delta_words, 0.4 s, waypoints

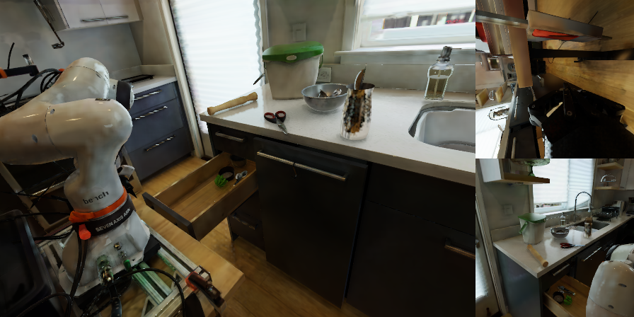R -515 635 760, 64 41 -65, -31 91 27, 0. Camera 368, -7 50 86, 99 13 0

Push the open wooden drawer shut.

R right 37 down 11 near 8 tipaway 2 close 1
